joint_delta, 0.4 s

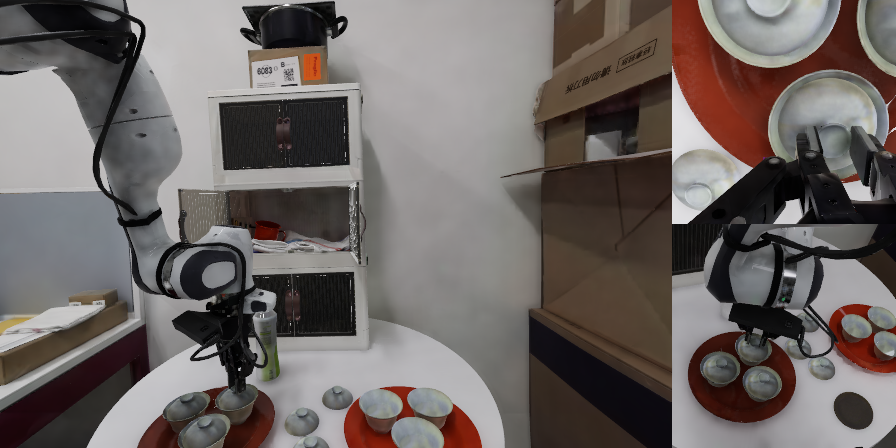R joints 17 25 -10 -136 14 160 13, 497 52 82, 0 1 -100, 32 95 1, 26. Camera 25 -382 459, 92 37 -6, 37 -93 -4

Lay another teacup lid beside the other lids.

R512455470500471451512474
